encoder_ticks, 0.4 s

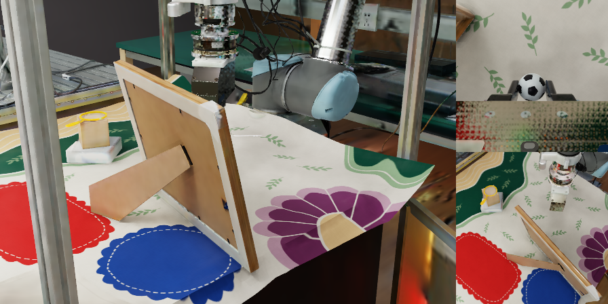R joints 2 -112 123 -102 -90 60, 323 123 96, 1 0 -100, -85 -53 0, 33. Camera 1105 955 477, -66 -67 -35, -71 70 0
2069,775,3453,882,1024,2735,33

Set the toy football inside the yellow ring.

1786,903,3309,899,1028,2452,0
